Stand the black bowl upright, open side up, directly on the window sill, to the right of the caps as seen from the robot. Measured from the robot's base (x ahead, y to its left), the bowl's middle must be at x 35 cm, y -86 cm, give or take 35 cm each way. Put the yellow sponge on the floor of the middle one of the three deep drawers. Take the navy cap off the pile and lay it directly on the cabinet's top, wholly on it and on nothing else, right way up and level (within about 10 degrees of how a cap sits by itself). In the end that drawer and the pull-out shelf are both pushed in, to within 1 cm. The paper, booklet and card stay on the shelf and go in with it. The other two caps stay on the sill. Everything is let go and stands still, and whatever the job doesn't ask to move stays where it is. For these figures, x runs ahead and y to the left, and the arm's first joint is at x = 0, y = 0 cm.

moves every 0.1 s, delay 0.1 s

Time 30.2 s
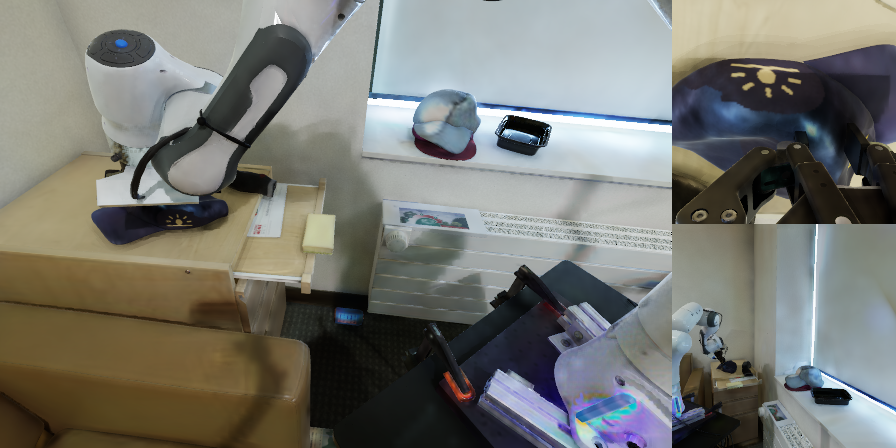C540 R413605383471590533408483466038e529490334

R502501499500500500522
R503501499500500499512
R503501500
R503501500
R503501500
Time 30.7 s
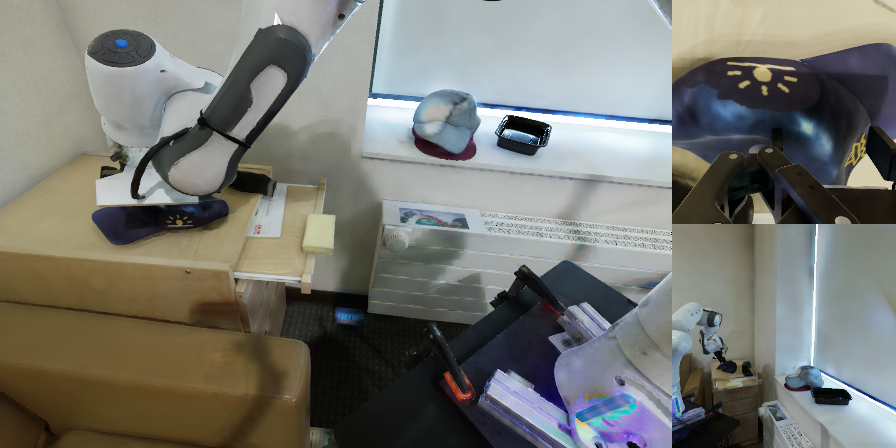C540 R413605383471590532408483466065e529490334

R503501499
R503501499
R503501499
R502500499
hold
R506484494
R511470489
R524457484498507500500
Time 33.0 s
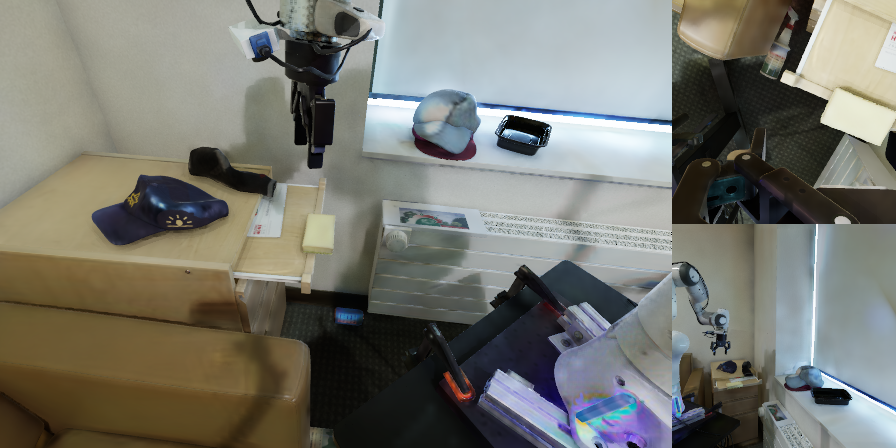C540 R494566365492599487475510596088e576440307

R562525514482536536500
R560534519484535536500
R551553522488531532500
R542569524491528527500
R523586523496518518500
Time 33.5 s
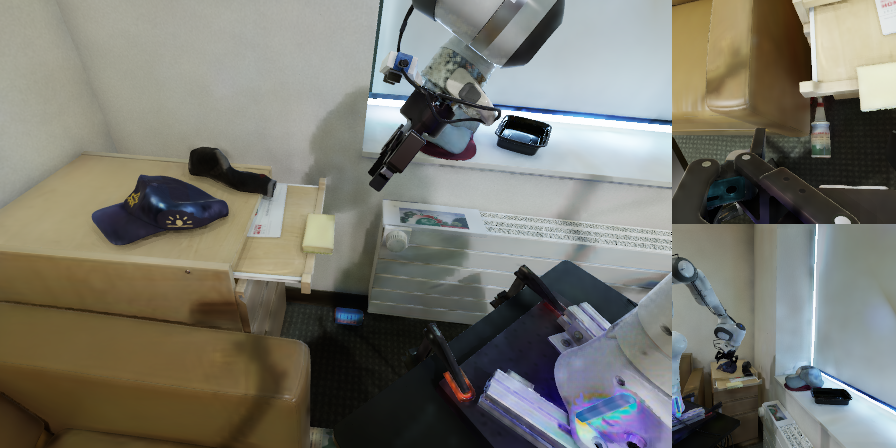C540 R519579367443579478512535593088e584440309

R509599523500511510500
R497608523502505504500
R490612525504502502500
R488615526505501501500
R488618526505501501500
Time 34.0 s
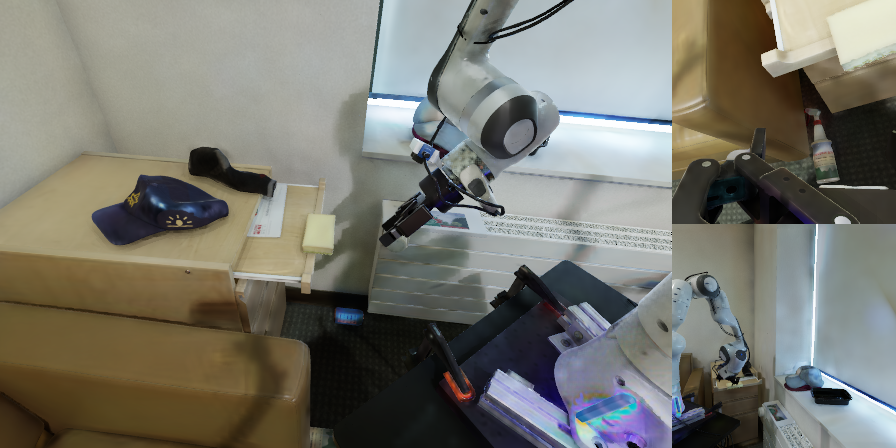C540 R526611369432572485522539589088e572454336

R490619525505502501500
R491620524505502501500
R489621523506503502500
R487621521507503502500
R473614516510503505500
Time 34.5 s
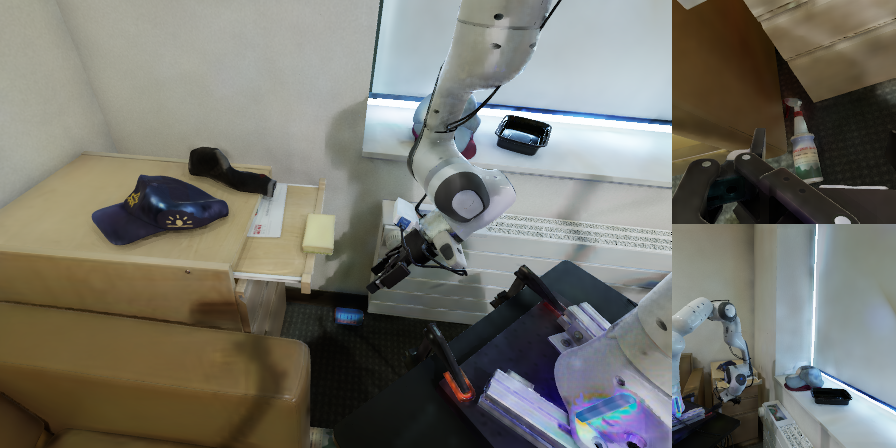C540 R526649372432573489525536590088e561485359

R461606511513503508500
R443585504516503511500
R432567500518503512500
R424547496519503514500
R420533495520503514500
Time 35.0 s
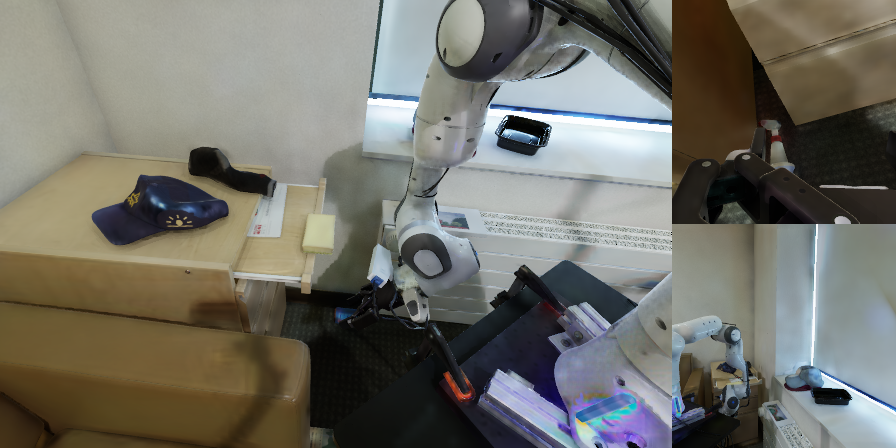C540 R510678370424565501524526593088e556517365

R420526493520503514500
R420523491520503514500
R425523490519503513500
R430523490518503511500
R445523493515503509500e480548473
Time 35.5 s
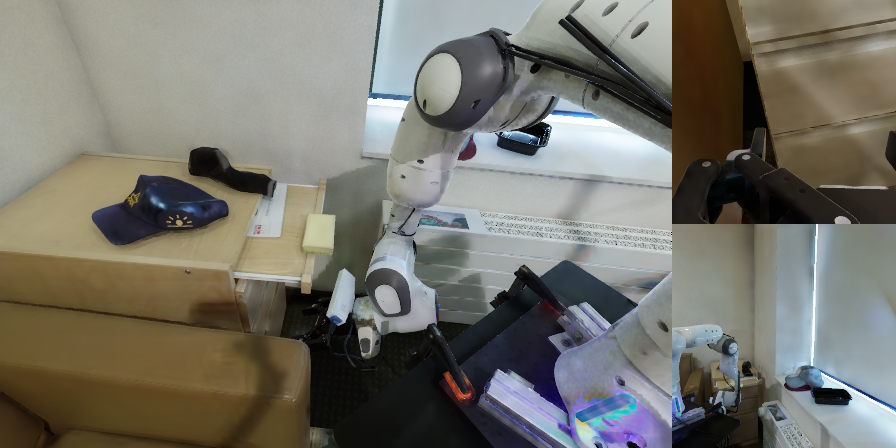C540 R481682364413546515522510597088e552533361

R458521497512503507500e482541474
R475518501508503503500
R486515504506502501500
R494513507504502500500
R498511509504502499500
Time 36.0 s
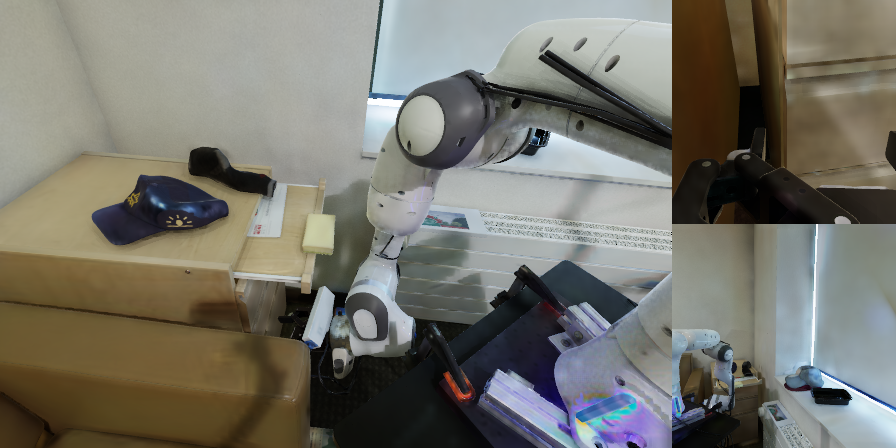C540 R468685361409537520523503597088e546542354

R499511507503502499500
R500511506503502499500
R500510503502502499500
R500508501
R499505500
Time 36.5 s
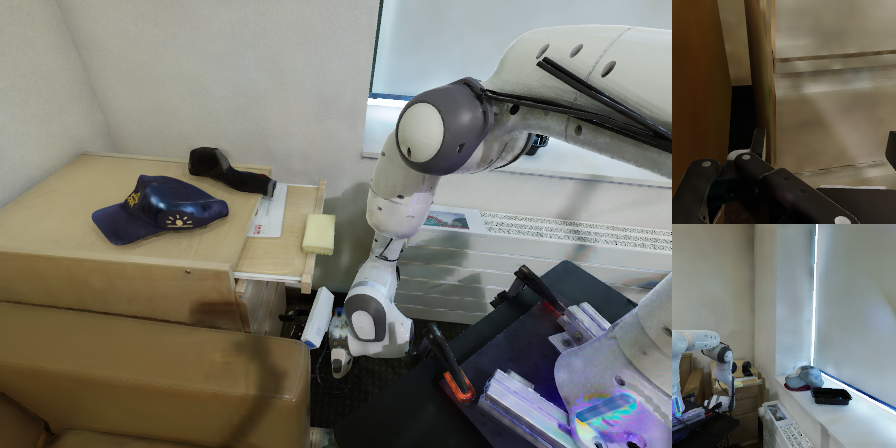C540 R468687363410537523525501597088e547544354

R498501499
R498499499
R498498500
R499498500
hold
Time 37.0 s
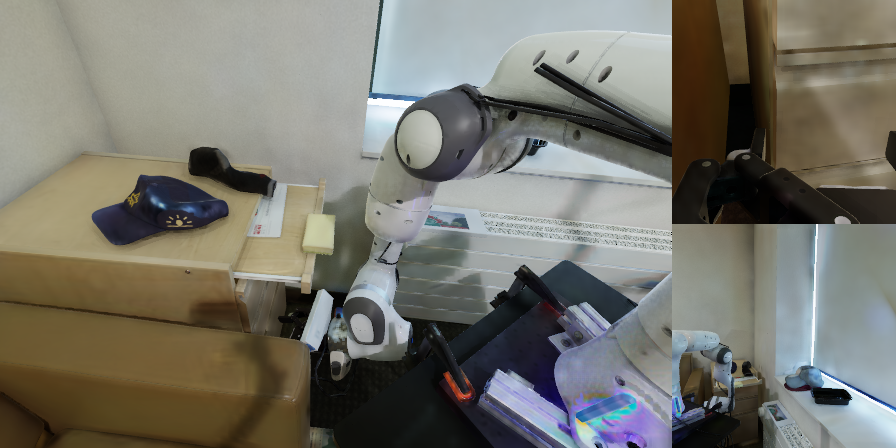C540 R468688362410537523525500597088e546545353

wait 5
R488499503
R474498506
R469499506
R469500505
R479503503
R489505504
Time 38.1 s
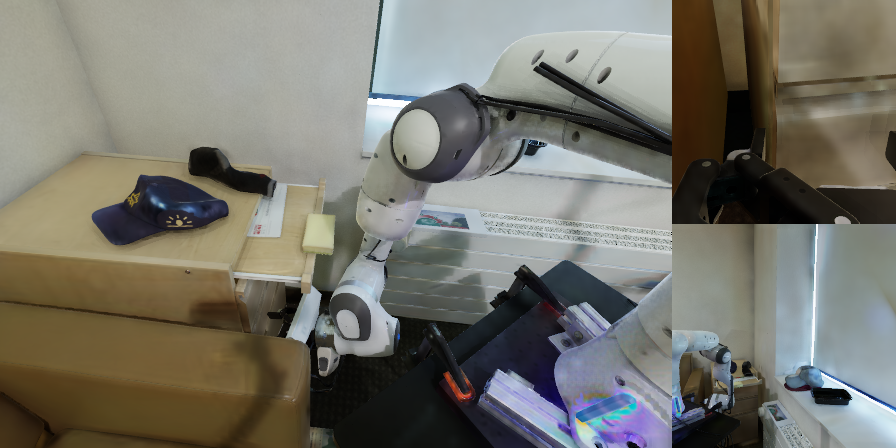C540 R460686364410537523525499597088e544545351

R497505512e495504494
R502505519499502500500e498504496
R507504534500505500500
R510502546501508500500
R516503554501509500500
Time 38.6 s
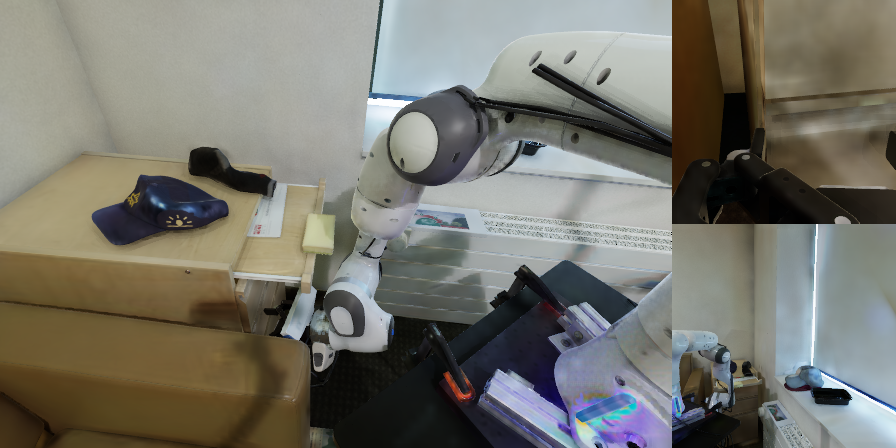C540 R458686366410537524525499597088e543545350

R522504563502511499500
R525504563502511499500
R528503563502511499500
R534502562502511498500
R540502562502511498500
R549500559502510496500
R556499557502509495500
R565498554502509491500e523477526
R571496551501508488500e524471528
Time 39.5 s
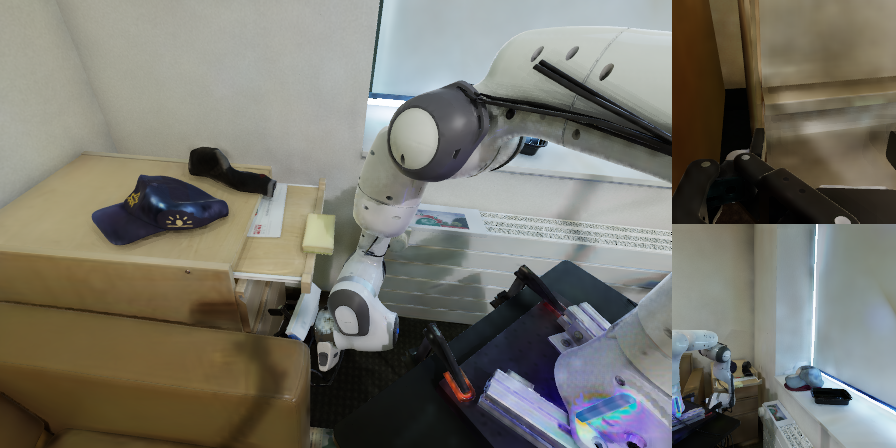C540 R463686366411540523525500597088e544542352

R577495551501508485500
R581493551502507483500
R584492551502506480500
R586492551502506479500
R586491551502506477500
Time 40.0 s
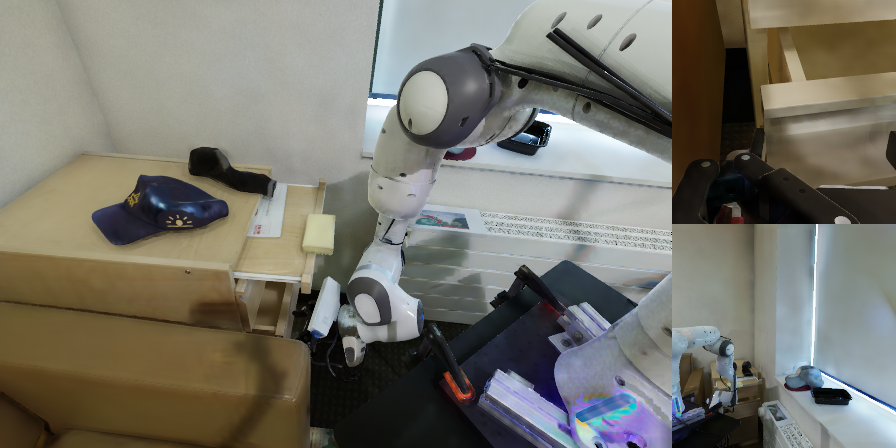C540 R479686365418554520524499597088e546534356

R585490551502506477500
R583489551502506477500e518460516
R581489552503506477500e518463514
R574488552504506480500
R568488552504506483500
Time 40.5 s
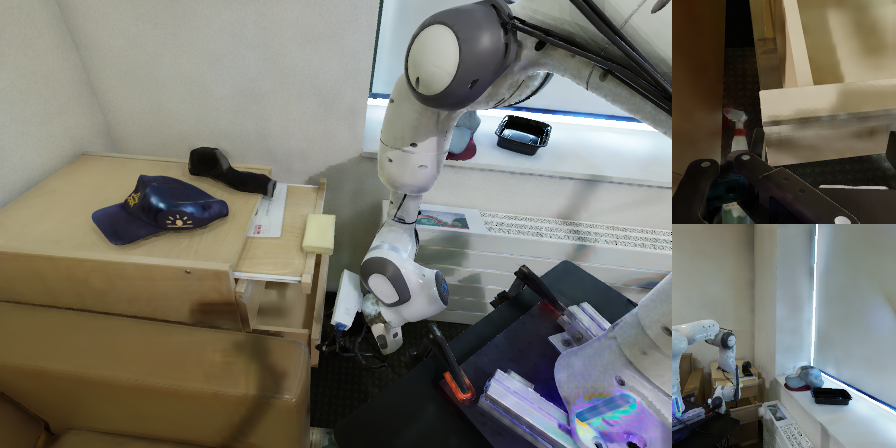C540 R504687363437577514519498598088e546522359

R558487553505506486500
R550487554506506488500
R532488539505504493500
R516489523504502497500
R506490508502501499500
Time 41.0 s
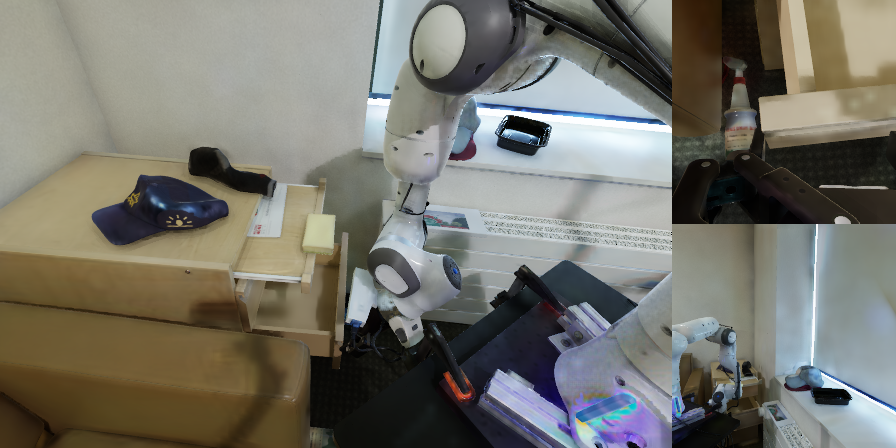C540 R515687363448584511519499598088e547518359

R502490493501499501500
R505490493
R508491492
R506492495
R504493499
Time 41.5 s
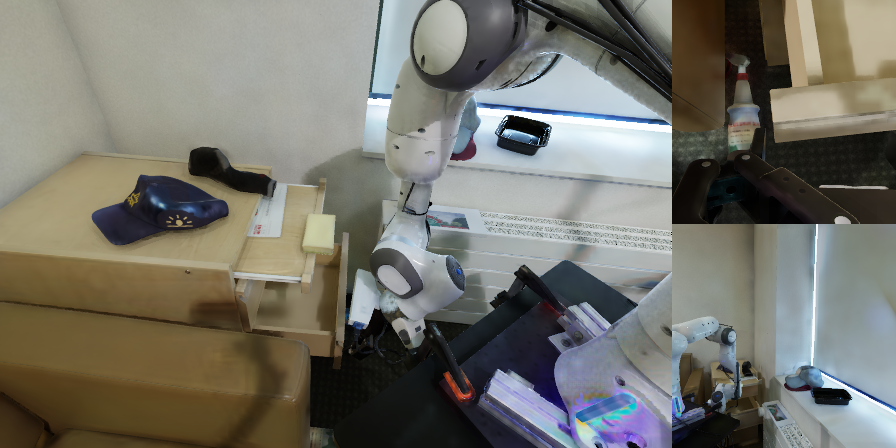C540 R517686360448585511519499598088e547517359

R503493502
R502493503
R502493504
R502494503
R502494503
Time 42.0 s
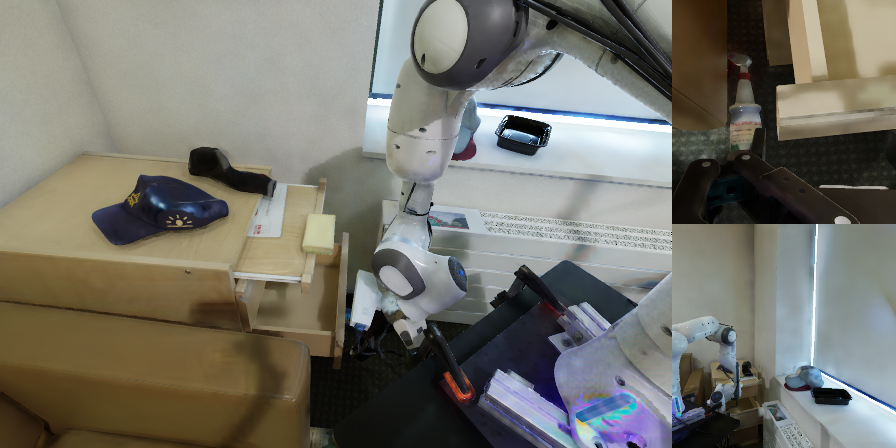C540 R517686360448585511518499598088e547517359

R502496502
R501498501
hold
hold
R498501498
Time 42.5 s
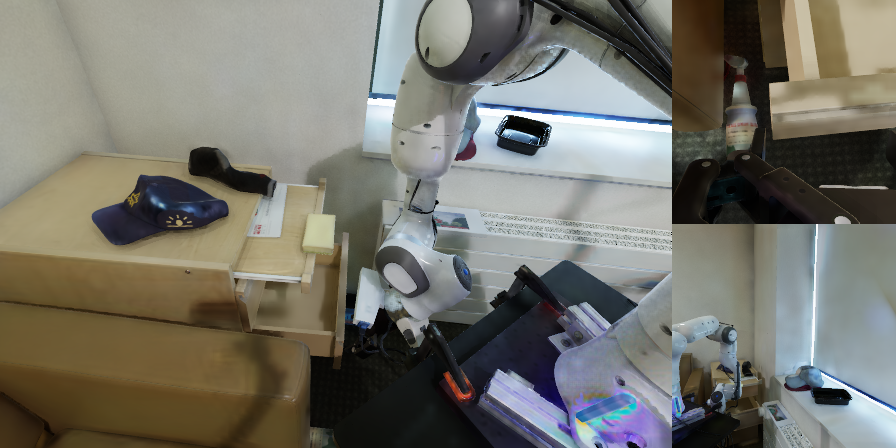C540 R518684361447584512518498598088e549514360

R498501499
R498501499
R498501499
R498501499
R499501499
R499501499
R508490498499499496500
R517479498499497493500
R522463504499494493500
R524450511499491494500
R523433523498486498500
R522421532497484502500
R521413539497483504500
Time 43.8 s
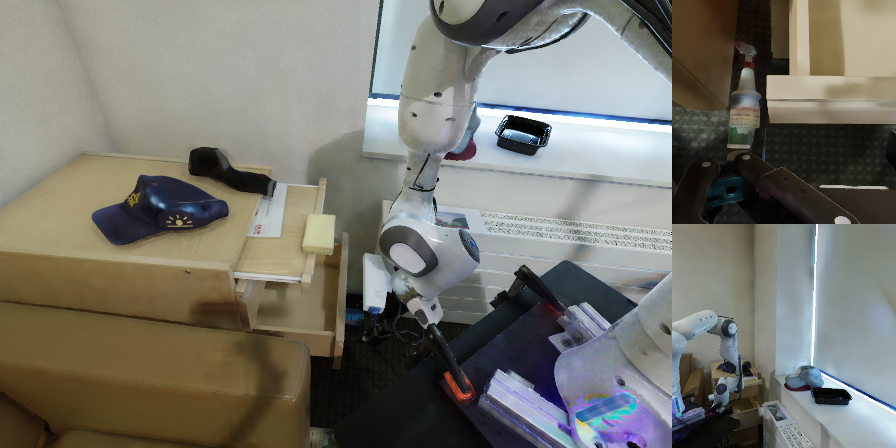C540 R522672363450586505505498600088e552503360

R519410540498483505500
R513409537500482503500e537422479
R508410533501480500500e525424467
R499410529504478495500
R493411528507476492500
